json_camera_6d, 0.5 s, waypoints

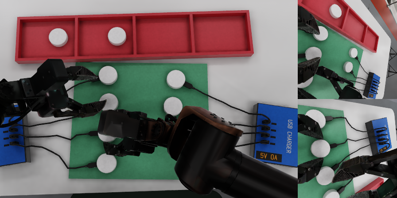R -103 86 821, -61 6 79, 18 -96 21, 49. L -121 -23 794, 65 -11 75, 38 91 -19, 60. Camera 842, 1 -21 -98
{"right": {"position": [-0.103, 0.086, 0.821], "rotation": [-0.771, -0.268, -0.578, 0.178, -0.962, 0.208], "gripper": 0.049}, "left": {"position": [-0.121, -0.023, 0.794], "rotation": [0.657, -0.409, -0.633, 0.376, 0.906, -0.195], "gripper": 0.060}}

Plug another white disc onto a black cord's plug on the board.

{"right": {"position": [-0.101, 0.086, 0.809], "rotation": [-0.771, -0.267, -0.579, 0.177, -0.962, 0.207], "gripper": 0.059}, "left": {"position": [-0.108, -0.084, 0.815], "rotation": [0.603, -0.549, -0.579, 0.568, 0.805, -0.171], "gripper": 0.060}}
